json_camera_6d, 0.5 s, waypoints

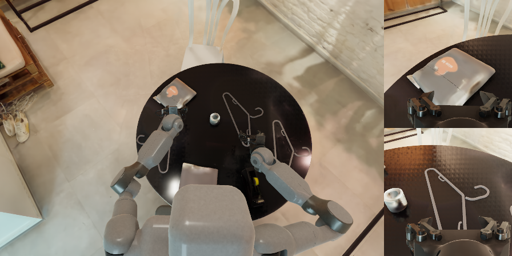R 316 16 1406, 0 -39 92, 100 -3 -1, 88. L -93 -132 1491, -2 -43 90, 100 -4 0, 89. Camera 1389, -1 -43 -90
{"right": {"position": [0.316, 0.016, 1.406], "rotation": [-0.028, -0.918, -0.395, 1.000, -0.028, -0.007], "gripper": 0.088}, "left": {"position": [-0.093, -0.132, 1.491], "rotation": [-0.033, -0.903, -0.429, 0.999, -0.037, 0.001], "gripper": 0.089}}

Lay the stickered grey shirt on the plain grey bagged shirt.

{"right": {"position": [0.316, 0.016, 1.406], "rotation": [-0.028, -0.918, -0.396, 1.000, -0.028, -0.006], "gripper": 0.089}, "left": {"position": [-0.098, -0.164, 1.572], "rotation": [-0.033, -0.904, -0.427, 0.999, -0.043, 0.012], "gripper": 0.052}}
